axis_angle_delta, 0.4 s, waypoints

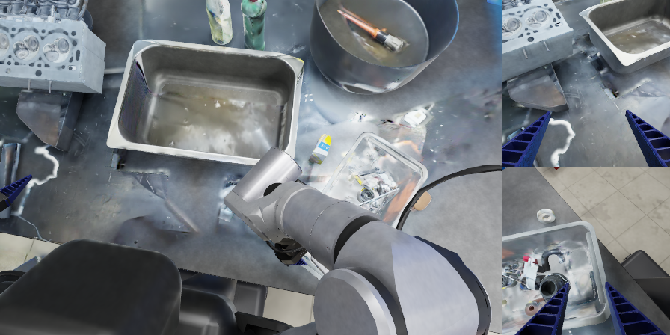R 175 -300 181, -33 -53 -78, -80 60 -6, 50. L 251 420 217, 77 -30 -57, -37 -93 -2, 103. Camera 182 -169 874, 24 6 -97, 17 -98 -2

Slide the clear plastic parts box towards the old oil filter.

right position: -3.2 -2.0 1.3; rotation: -0.47 0.78 0.42 7.6; gripper: 5.0
